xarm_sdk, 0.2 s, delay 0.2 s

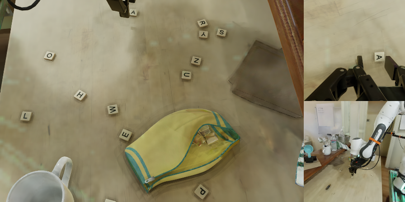R 435 100 43, 2 1 -100, 25 97 1, 42. Camera 503 -414 564, -2 47 -88, 100 1 -2
arm.set_servo_cartesian([434.5, 100.0, 42.9, 179.1, 1.2, 165.7])
arm.set_gripper_position(398)

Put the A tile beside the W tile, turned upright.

arm.set_servo_cartesian([443.0, 116.7, 24.5, 180.1, -0.1, 171.8])
arm.set_gripper_position(399)
